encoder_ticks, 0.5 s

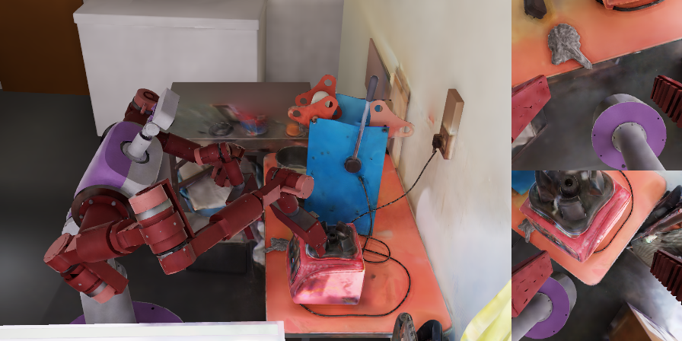R joints 73 65 -26 -87 117 61 18, 653 -176 306, 34 26 -90, 60 -80 -1, 91. L joints -7 85 -25 -116 -51 117 -74, 502 101 129, 30 -9 -95, -28 -96 0, 90. Base. Camera 510 -1331 1332, 0 83 -56, 100 0 0
2873,2789,1754,1060,3381,2743,2255,91,1972,3020,1762,732,1463,3380,1208,90,0,0,2048

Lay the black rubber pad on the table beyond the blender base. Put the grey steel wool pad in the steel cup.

2873,2789,1754,1060,3381,2743,2255,90,1972,3020,1762,732,1463,3380,1208,90,23,-9,2078
